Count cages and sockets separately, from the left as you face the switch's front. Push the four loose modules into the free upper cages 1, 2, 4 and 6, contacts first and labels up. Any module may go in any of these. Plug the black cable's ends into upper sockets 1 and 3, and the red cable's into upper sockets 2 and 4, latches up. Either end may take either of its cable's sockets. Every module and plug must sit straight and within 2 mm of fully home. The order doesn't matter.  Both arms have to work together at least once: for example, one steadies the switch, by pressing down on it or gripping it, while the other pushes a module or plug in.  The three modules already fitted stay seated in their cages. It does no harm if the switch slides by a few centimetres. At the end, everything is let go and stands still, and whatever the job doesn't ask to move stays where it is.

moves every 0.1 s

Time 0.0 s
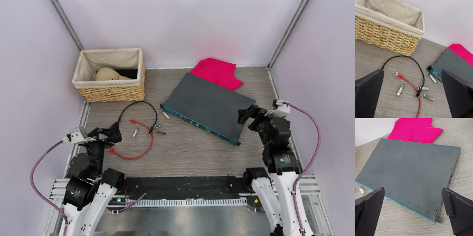C561 R572677359499525597593535492087 L425670343493495600592460505088

R494503499499499496500 L504503505495502505500
R487507497498497492500 L509506511490504511500
R477513495496495486494 L512507514486505515486
R476518493495496481494 L513504513486507517486
R477523493495498476491 L510495508491507514472
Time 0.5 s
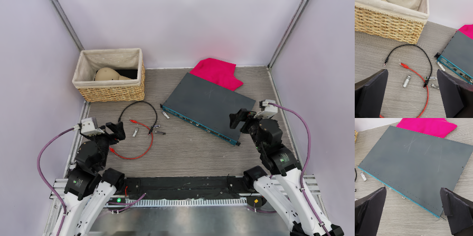C561 R560680356488528595597525505081 L429676348497512599596474506072

R482525494495501474495 L506491505495506511480
R485525495496503473492 L506491504497505509468
R487523496496504472495 L507491504497506509480
R486521496497503473492 L512496509492509514482
R484517495498501474495 L517499514487512519494
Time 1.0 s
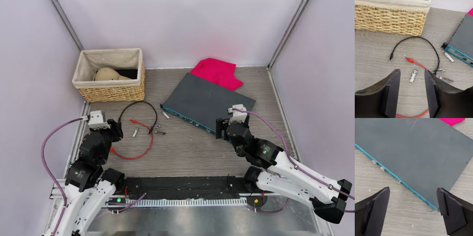C561 R547692353490540591599492514070 L431679351500523597599488503034

R482511495499500476493 L524505520482517525500
R479506495500499478500 L529511523478521529500
R477505495500499480493 L530516522478525530500
R476507495500499480495 L531516520478527529500
R476508494500498480492 L531518518479529528500
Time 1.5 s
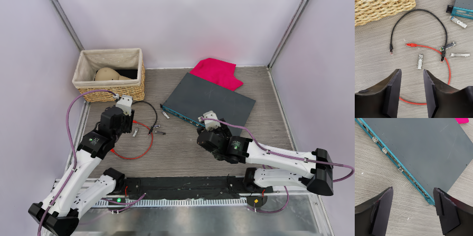C561 R535701350496549587589463525060 L441689360508557582595519477033

R475506494500498480495 L533517516480531527500
R474507494500497479492 L533520515480533526500
R474507494500496479495 L533522512480535525500
R474508494500496478492 L533522510481536522500
R474508494499495478495 L533524508481538521500
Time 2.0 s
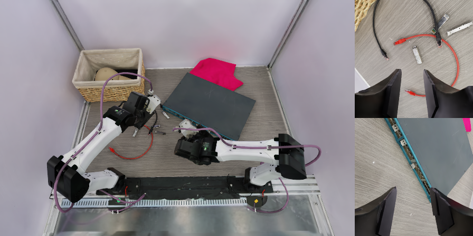C561 R521708347502554584573442536049 L452703366510583554569533436033

R473507495499495478492 L533526505480539518500
R474508494499494477495 L534526503480540517500
R474508494499493476493 L534526499479542515500
R474509493499492475500 L535526495479543513500
R474509493498492474493 L534526490479544510500
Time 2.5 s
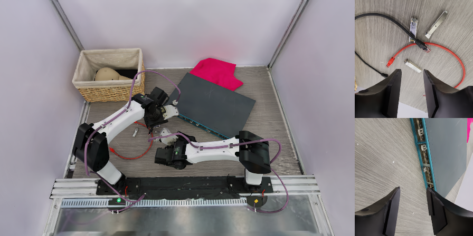C561 R507716344509557581553428545039 L463717368508597523526520405033

R474508492497492473495 L533525487478545508500
R475508492497491473492 L529528486481540505500
R476509491496491472495 L526531486483536503500
R483506492496492475495 L517526488488525500500
R489503493497493478500 L511519492493516499500
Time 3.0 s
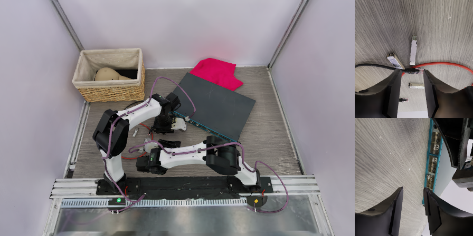C561 R493723341516558580528420553030 L471731365504600498485499401033

R499497495498495484500 L508507495497509497500
R505492497499497489500 L506502496498505497500
R506490498500498492500 L505501495498504498500
R505491499501499494500 L504501494497503498500
R504491499501499495500 L503500494497503499500
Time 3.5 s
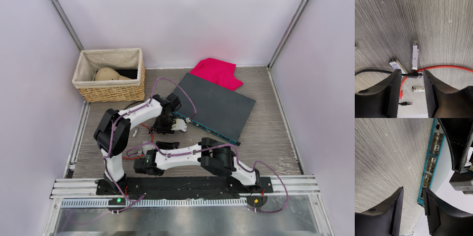C561 R493723341519558579520419555029 L472732366505600498481499402033

R504492499501499495500 L503500493497503499500
R503494499501499496500 L502500494498502499500
R503496500501499497500 L501500494
R502498501 L500500495
L499500497
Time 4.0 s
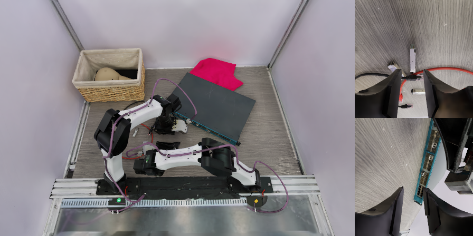C561 R494722340520558579517418555029 L473732365506600496479498402033

L499499498
L498499499
L498499499
L499498500
L499498500
L500498501
L500498501
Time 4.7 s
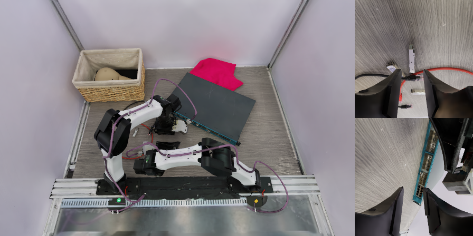C561 R494721340520557580516418555029 L473733365506600496479497402033

L500498501
L500498501
L500498501
L502504501
L503510500500501500500
L504515500
L506520500500502500500
L506522502
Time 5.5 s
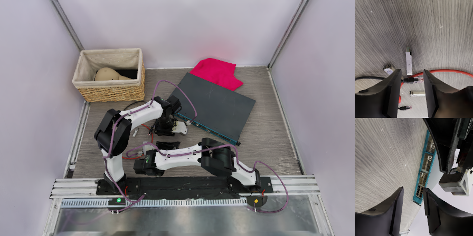C561 R494721341520557580516418554029 L473734363506600495479497402033

L506524503
L504523504
L504521504
L504518504
L504516504
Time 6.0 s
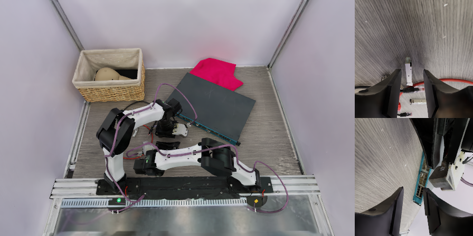C561 R494721341520557580516418554029 L474739363506600495478497402033

L504514503500501500491
L503512503500501500491
L502511502500501500494
L502510502
L502510502
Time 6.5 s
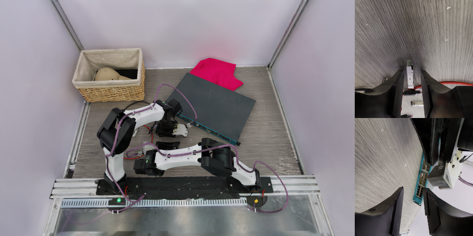C561 R494721341520557580516418554029 L474740364506600496478497403024

L502509502
L502508501500500500492
L502507501500500500492
L501507501499500500490
L501507501500500500495
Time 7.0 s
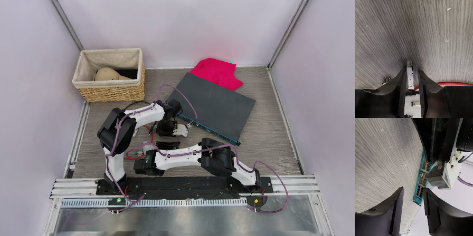C561 R494721341520557580516418554029 L474740364506600496477497403015

L501507502500500500493
L502507502500500500495
L502507502500500500487
L502507503500500500489
L502507503500499499492
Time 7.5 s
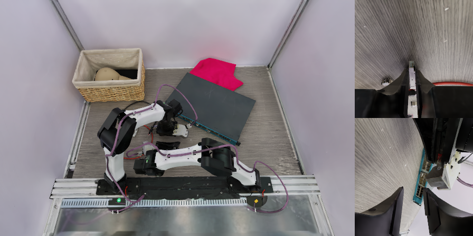C561 R494721341520557580516418554029 L474740363505600495477497403008

L502507503500499499492
L502507503500499499492
L502507503
L502507503
L502507503
L502507503
L502507503
L502507503
L502507503
L502507503
L502507503
L502507503
R499500499500500499500 L502500503
R499500499501499498500 L502493503
R499500499502498496500 L503479502500496500492
R498500499503498495500 L504465501499493500492
R497500499503497493500 L506460498497481502492
R496501498504496493500 L508460494495469504492
R495500498504496493500 L507470486491460507492
R495498498504496493500 L505480481489455508492
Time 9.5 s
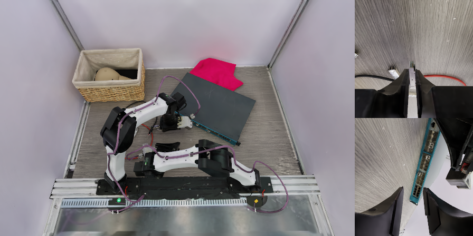C561 R494722340521554582510416553029 L479732365505600495501495400008

R494497499504496493500 L504484478488452509492
R495497499505496493500 L504482478489451509492
R495497499505495492500 L507480480490451508492
R495498499505495492500 L508479481490451508492
R495498499504495492500 L509479481490450508492
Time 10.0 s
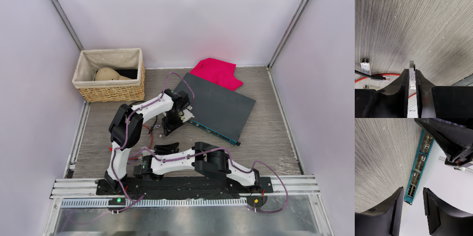C561 R493722340522549585502413550029 L482732359501599485552486415008

R495498499504496493500 L509479482490450508492
R495497499504496493500 L509479482490450508492
R494497499505495493500 L509479483490450509492
R494497498505495492500 L509479484490449509492
R494498498505495492500 L509479486490449509492
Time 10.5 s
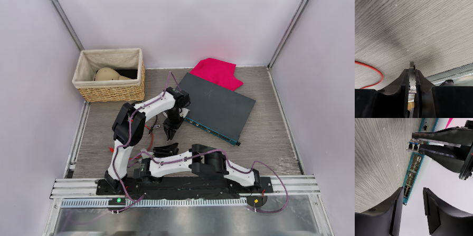C561 R493722340522544587495411546029 L486730353503597476588486455008

R494498499505495492500 L509479487490449509492
R495498499505496492500 L510480487490449508492
R495497499504496492500 L510480487489449509492
R495497499504496492500 L509480486489449509492
R496497498504496493500 L507480488491456507492
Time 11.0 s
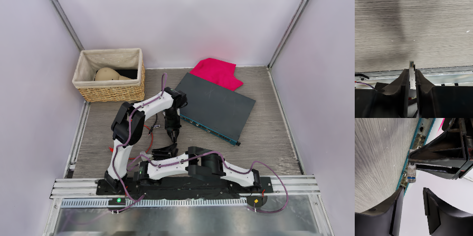C561 R492723340522539589487410543029 L491730349508594467599494509008

R496497498504496494500 L506478490494463506492
R496497498503497495500 L504476496498475503492
R496497499502498497500 L503475500501483500492
R496498499502498498500 L501477501501489499492
R496498499 L499479500501492499492
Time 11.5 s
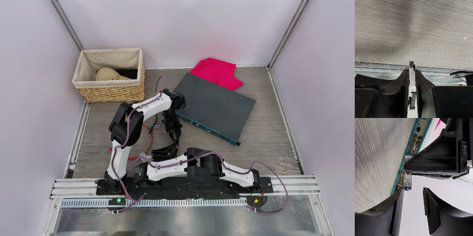C561 R491722339521537591483410540029 L493729347512593466595500531008

R497499499 L498479500501494499492
R498500499 L497479500502495499492
L496481500501496500492
L496486498
L496494497
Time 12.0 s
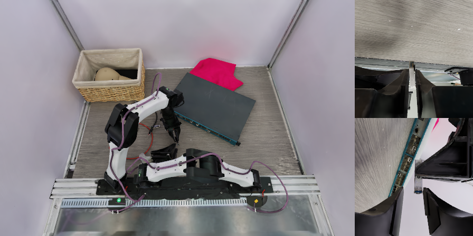C561 R491722339520535591481410539029 L493724348514594468593498536008

L498499497
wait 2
L502501502
L502501502
L502501502
L502501502
L502501502
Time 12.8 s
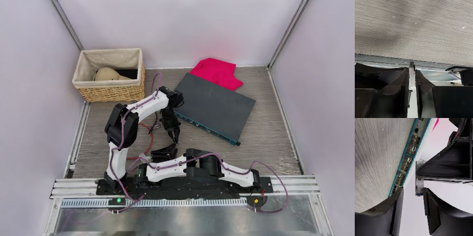C561 R491722339520535591481410539029 L492723347514593467593499537008

L501502502
L501502501
L500503500
L500503500
R502497506 L500503500
R505494511502499501500 L500503500
R509494514 L500502501
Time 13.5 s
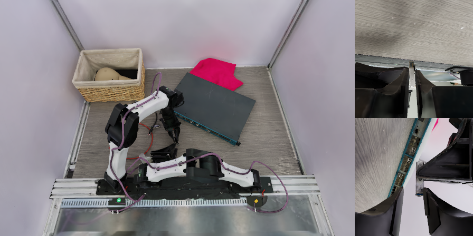C561 R491723339520535592479410538029 L492724348513593467593499537008

R512492515502498503500
R511488516502499505500
R512487516501500506500 L498500498
R510487514501501505491 L495500496
R510489513501501503491 L493501495499501503492
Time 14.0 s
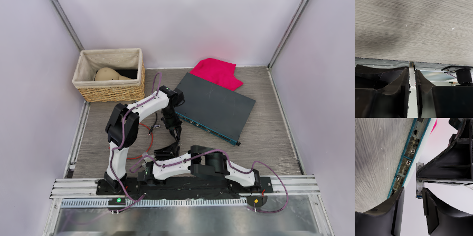C561 R493722342516534593480409537024 L495724349517594469593495537008

R508490511501502502490 L492500494498501503492
R508493510 L492500494498501503492
R508494510500503500492 L493500494498501503492
R508494509499503501494 L493500494498501503492
R508495509499503501485 L493500494498501503492
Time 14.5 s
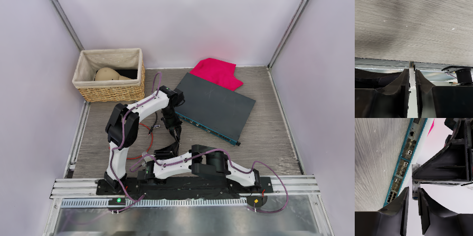C561 R493722343515532593480408535009 L495724349517594469593496537008

R508496508499503501488 L493500494498501503492
R509496508498504501494 L494500494498501502492
R510495508498504500500 L495500495
R510495507498503499500 L495500495
R510495507498503499500 L495500495
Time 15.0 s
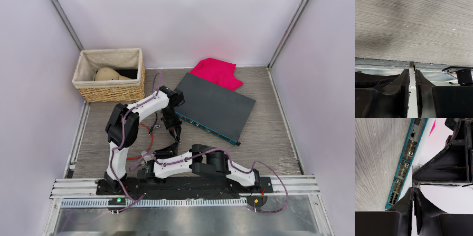C561 R492722343515534593483408536000 L494724349516594469593496537008

R509495506499502498500 L495500494
R510495505500502496500 L495500494498501502492
R510496504500501495500 L495499494
R510495504500501495500 L495499495
R510495504500501495500 L495499495
R510495504500501495500 L495499495
R510495504500501495500 L495499494
R510495504500501495500 L495499495
R510495504500501495500 L495499495
R510495504500501495500 L495499495
R505495501500501495500 L495499494
R501495497500501495500 L495499495
R497494495500501495514 L495499495
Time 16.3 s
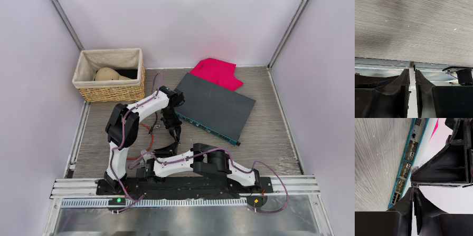C561 R491721343515536592487408538000 L494724349516594468593497537008

R494495492501501494509 L495499496
R496500491501500492521 L498500498
R497505490501500491511 L501499502
R499506490501499492522 L504499504503500498492
R500508490500499493513 L504499506503500498492
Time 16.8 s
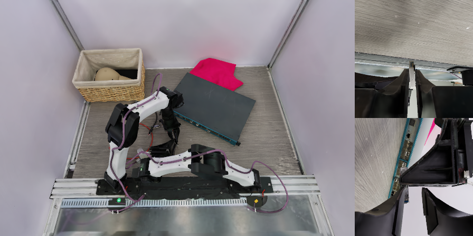C561 R489717343517535592487408537029 L492724346512593465593501536008

R501509491500499494509 L505499506503500498492
R501510491500499494500 L505499506503500498492
R500510491500498494500 L505499506503500498492
R500510492499498494500 L505499506503500498492
R501509493499499494500 L504499506503500498492
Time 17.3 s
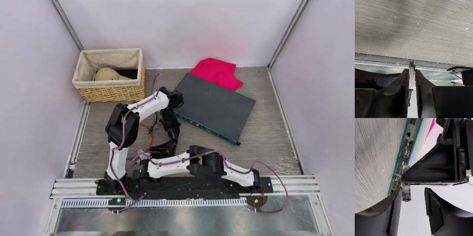C561 R490718342518533592483408536034 L491724346512593465593501536008

R501506496499499497500 L504498505502499498492
R499504497 L506498505502499497492
R495501497500500504500 L509498506502498496492
R495500498500499505500 L509498505502498495492
R495500498500499505500 L509498506502498495492
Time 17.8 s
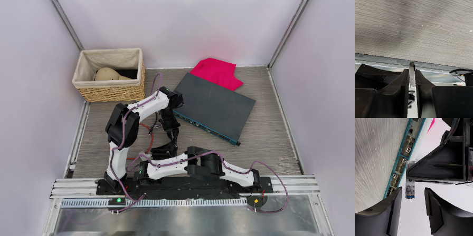C561 R491720342520533592479410537034 L490725347510594466594503535008

R495500499500500504500 L509498505502498496492
R497499499 L508497503501499496492
R498498500 L506497502501499497492
R498498500 L503497502
R498498500 L502498500
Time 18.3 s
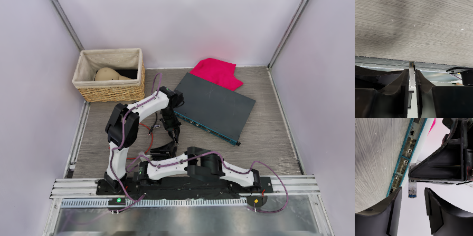C561 R490720341519534592480409537034 L492724348514594468594499535008

R498498500
R499498500
hold
hold
hold
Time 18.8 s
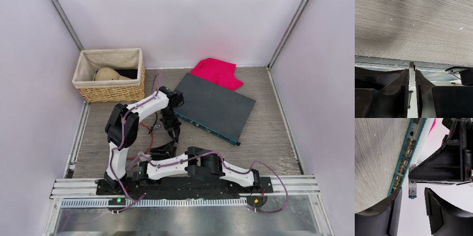C561 R489720341519534592482409537034 L493724348514594468593498536008

R507500504500502499500
R514501507500504499500
R519502510500504499500
R523502511500503498500
R520500512500502499486
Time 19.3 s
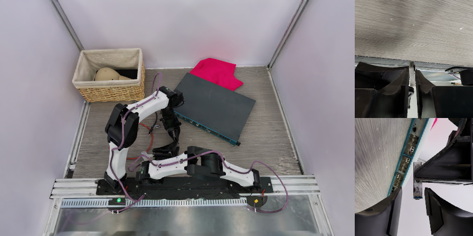C561 R494722342521533592480409537032 L493724348514594468593498536008

R512496510500501502486
R504494508500500502487
R502498506 L498500499
R502500506499500499492 L498500499
R502500506499500499494 L498500499
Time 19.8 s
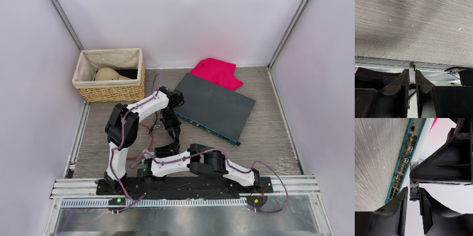C561 R494721344520533592482409537015 L493724348514594468593498536008

R502500506499501499484 L498500499
R502501505499501500486 L498500498
R503501505499501500488 L499500498
R503501505499501500488 L499500498
R503501505499501500488 L499500498
R503501505 L499500499
R503501504 L499500498
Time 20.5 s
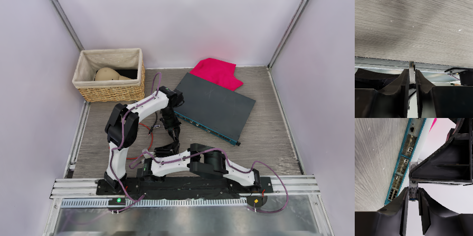C561 R494721344520533592482409537013 L493724349514594469593498537008

R503501504 L499500498
R504501503 L499499498
R503501502 L499499497
R503500501 L499499497
R503500501 L498499496
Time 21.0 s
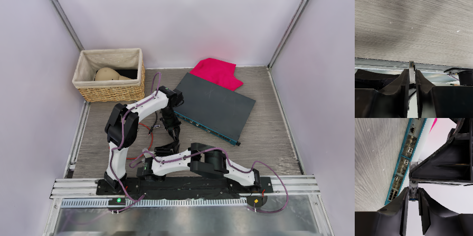C561 R494721345520534592483409537013 L493724349515594469593497537008

R502500501 L498499496
R502500501 L498499496
R502500501 L498499496
R502500501 L499499496
R502500500 L498499496
R502500500 L498499496
R502500500 L498499496
L498499496
L498499497
L498499496498500501518
L498499497498500501518
L498500497498500501516
R499499499 L501502502
R498498498 L500502502
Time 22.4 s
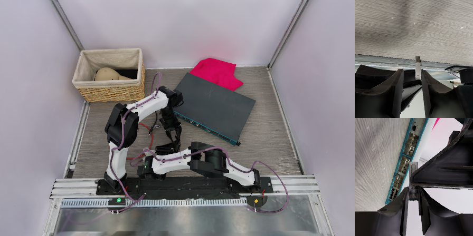C561 R495721345522535591483409539013 L492723348515593467593499537026

R498499498 L500502503
R498499498 L500502503
R498499498 L499500506
R498498498 L498497509
R498499499 L495493515
R498499499 L493492521
R498500498 L490492530504500499500
R498501498 L488495538506500496500
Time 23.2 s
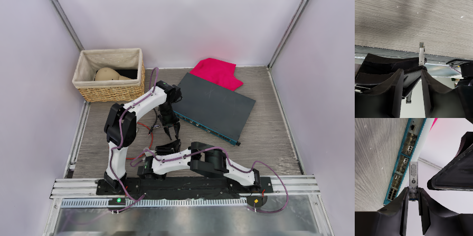C561 R495721345522534592482409538013 L490716349514593465593499536026

R498501499 L490507542517502487500
R498501500 L492516542526503478500
R500502502502504507490 L496521539534505471500
R501503504503508514490 L503514544542505464500
R504503508506514524490 L510509553547506459500
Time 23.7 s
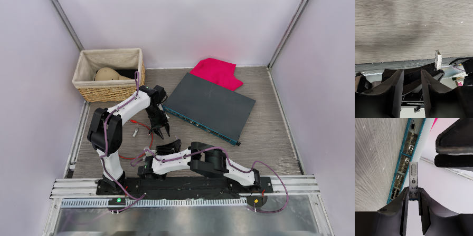C561 R496721345523534591489408537013 L481720352532593481592475531026

R505504511508519533490 L513509558548506458500
R507506514509523538490 L513508560549506458500
R508509514509525540490 L513505560550507458500
R508510512509525542490 L512499559552507458500
R507510511510525543490 L510493558554507456500
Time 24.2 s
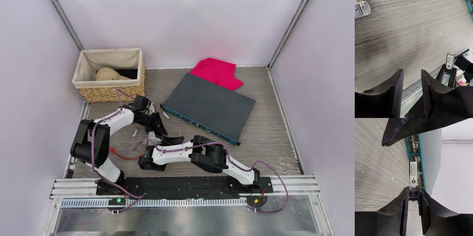C561 R499723351532536588538410523013 L479728359565576509574435513026

R506508511510525543490 L507489557556507455500
R506505511511525544490 L503486555559508453500
R506502511511525545490 L502484550557508456500
R505500511511525547490 L499486543554507459500
R503501512512525548490 L497487534546507466500
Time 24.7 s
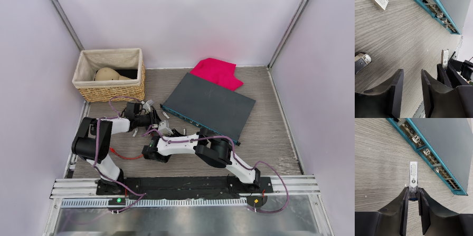C561 R504725355539542582577437495013 L480730368583549526553416490026

R501503513512526548490 L497484527541506471500
R500505513512526548490 L497480521536505476500
R499506513512526548490 L497479517531504481500
R497505511510521541490 L498478513527503486500
R493502510509517536490 L499479512522503490500
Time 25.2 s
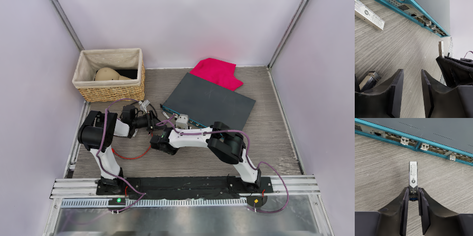C561 R508727359540551576591481464013 L479730372591528532537411472026

R489500507506511525490 L500480511518502493500
R489500505504506516490 L499485509514501494500
R491499504502503510490 L499489509512500495500
R493499503501502507490 L498490509511500496500
R495498502501501505490 L498492508511499497500
